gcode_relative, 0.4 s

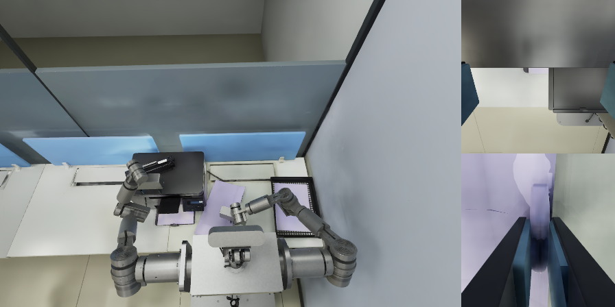R 294 -11 46, 3 2 -100, -35 -94 -3, 9. L 393 408 302, 2 1 -100, 0 -100 -1, 82. Camera -103 21 1447, 53 -2 -85, -3 -100 0

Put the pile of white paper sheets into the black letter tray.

T1 G91 G1 X24.7 Y19.9 Z12.2 A5.2 B-6.7 C6.1 S0.0
